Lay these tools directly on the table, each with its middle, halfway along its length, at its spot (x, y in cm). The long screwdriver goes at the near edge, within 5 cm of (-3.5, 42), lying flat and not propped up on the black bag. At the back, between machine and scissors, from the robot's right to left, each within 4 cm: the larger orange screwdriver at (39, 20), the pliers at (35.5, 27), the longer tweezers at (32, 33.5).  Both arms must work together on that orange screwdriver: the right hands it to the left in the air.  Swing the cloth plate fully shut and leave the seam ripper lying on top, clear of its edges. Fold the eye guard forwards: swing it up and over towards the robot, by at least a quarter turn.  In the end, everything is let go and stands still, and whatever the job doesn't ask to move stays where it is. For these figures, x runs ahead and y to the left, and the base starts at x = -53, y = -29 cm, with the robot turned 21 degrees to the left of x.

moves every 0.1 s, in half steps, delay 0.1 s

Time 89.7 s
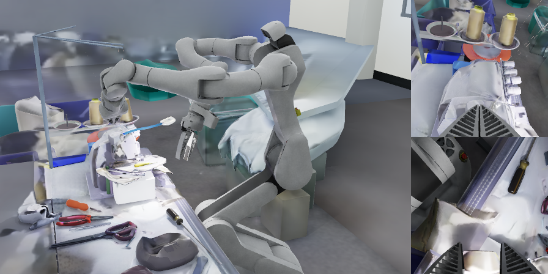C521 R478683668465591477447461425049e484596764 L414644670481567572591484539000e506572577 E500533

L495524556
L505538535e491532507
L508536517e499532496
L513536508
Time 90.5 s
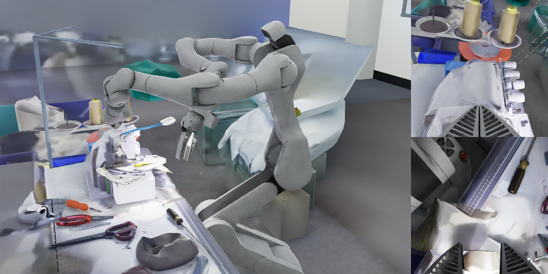C521 R478683668465591477447461425049e484596764 L415653681481567572591484539000e503578581 E500533

L519484507
L521484507
L523488509
L523490509
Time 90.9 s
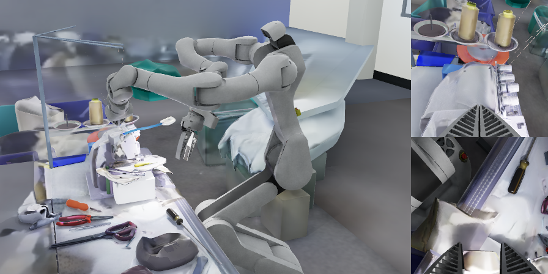C521 R478683668465591477447461425049e484596764 L417650682480567572591485539000e504577579 E500533

L525494507
L525496507
L526502505
L525504507
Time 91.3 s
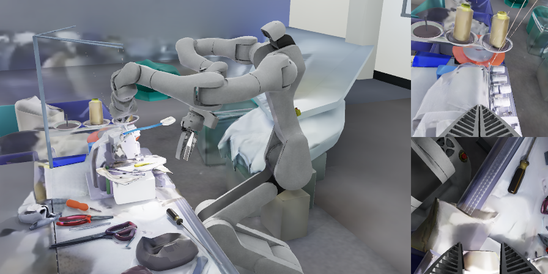C521 R478683668465591477447461425049e484596764 L421649684481567572591484539000e506577577 E500533

L524508505
L522510505
L522514505
L520516505
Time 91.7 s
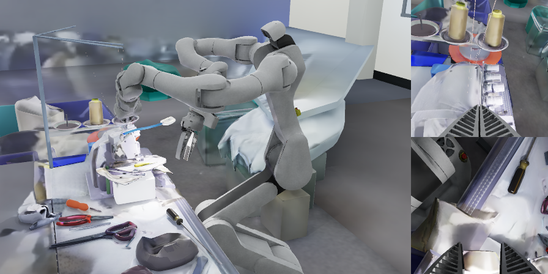C521 R478683668465591477447461425049e484596764 L425650686481567572591484538000e508578574 E500533

L518516504
L516516504
L510510503
L506504501
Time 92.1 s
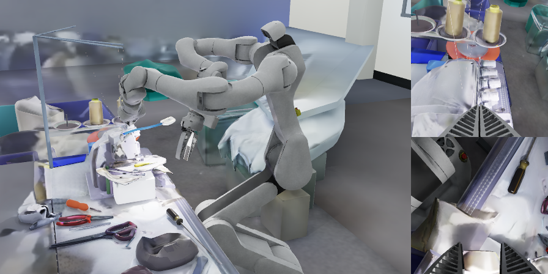C521 R478683668465591477447461425049e484596764 L428653686481567572591484539000e509580573 E500533

hold
hold
hold
L500486502502500500530
L500472502502500500530
